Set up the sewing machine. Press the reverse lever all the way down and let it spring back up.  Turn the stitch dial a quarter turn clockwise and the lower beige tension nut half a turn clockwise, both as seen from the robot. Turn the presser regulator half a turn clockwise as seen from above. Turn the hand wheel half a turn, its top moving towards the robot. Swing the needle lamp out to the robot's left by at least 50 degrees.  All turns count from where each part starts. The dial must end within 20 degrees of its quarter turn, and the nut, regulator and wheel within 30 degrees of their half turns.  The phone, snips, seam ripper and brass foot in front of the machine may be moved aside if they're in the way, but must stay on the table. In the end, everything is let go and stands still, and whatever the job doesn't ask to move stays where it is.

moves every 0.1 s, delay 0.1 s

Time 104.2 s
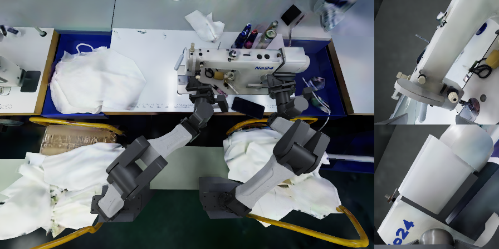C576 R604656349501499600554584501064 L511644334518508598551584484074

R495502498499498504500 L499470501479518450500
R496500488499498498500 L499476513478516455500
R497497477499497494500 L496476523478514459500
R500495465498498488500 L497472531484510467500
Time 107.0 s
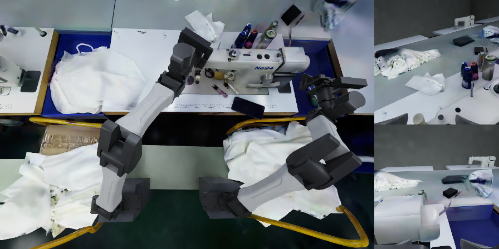C576 R641639342507502600600501493074 L513630365543511590588519456074

hold
hold
hold
hold
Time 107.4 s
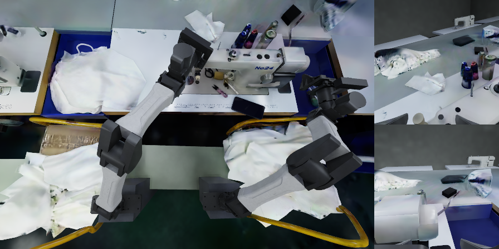C576 R642639342507502600600501493074 L513630365543511590588519456074

hold
R500493507503501500481 L504500498
R501486514507502500481 L507499496
R499480528510501500460 L514501492499502500500
R498476538512501500473 L523503488499505500500
R492476547511499500460 L535507481497510500500
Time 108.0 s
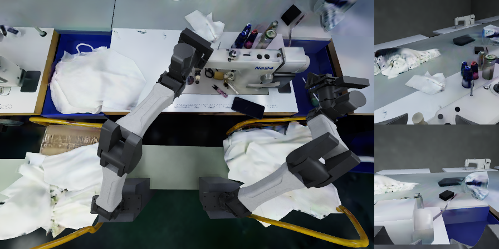C576 R644637345510498599599501490033 L514630364543511590588519456074

R489478548510498500479 L544511475496514499500
R491485543508498500500 L555516466493519498500
R495493536506499500500 L569521456491524498500
R498506524503500501500 L572524454490525498500
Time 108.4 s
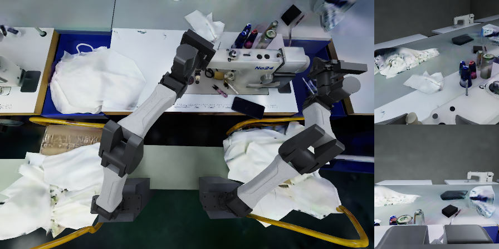C576 R642631360508487599600498492000 L515631363543512590588519456075

R498517515 L574526452490527499500
R497522508498500505500 L575526455490526499500
R496521506497499505500 L576526459490526498500
R494516505498498504500 L577526462491525498500
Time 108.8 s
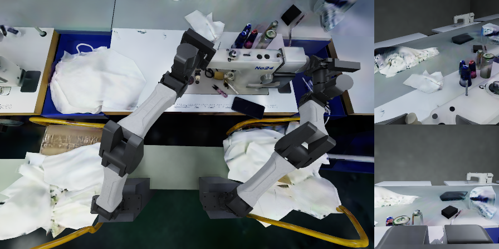C576 R643635364509486599600499491000 L516631364542513590588518456075

R493517504497498504500 L577526464491525498500
R492522496496498505500 L577525464491525498500
R492526488496498505500 L577524464491524498500
R491529481495498506500 L576523461492524498500
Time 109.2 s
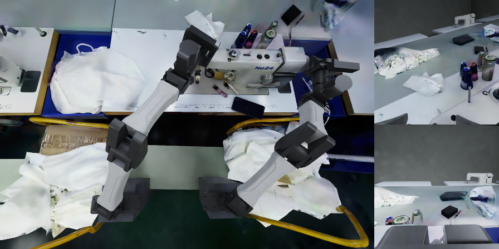C576 R643635363509485598600498491000 L517630367542512590588518456075

R488531477493496507500 L574523459492524498500
R487534479492496508500 L568521460492523498500
R486537482492495508500 L562519463493521499500
R487527489494495507500 L536510479496514499500
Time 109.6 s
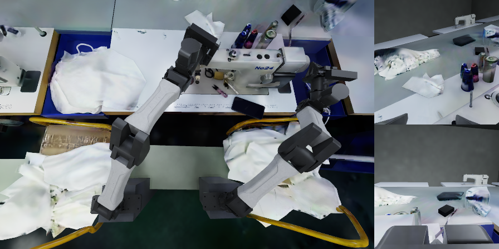C576 R644638356512485598599498488000 L518630369542512590588518457075

R488512494496495505500 L512501495500506500500
R488479495499496503500 L495496504502503500500
R492455492501497501500 L480491512504500499500
R491450505501497501500 L479485512506500498500
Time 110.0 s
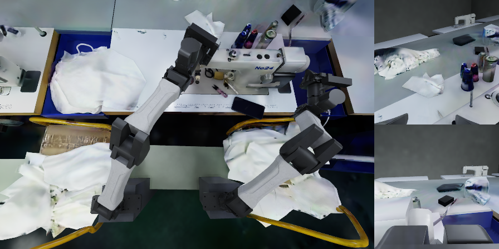C576 R644645353512491599599502488000 L518630369542512590588518456074

R490447521503497499500 L481479510508500497500
R490455534505496497500 L484468501509500497500
R489471541506496496500 L490459490509501497500
R488506532502496500500 L486461473504502500500
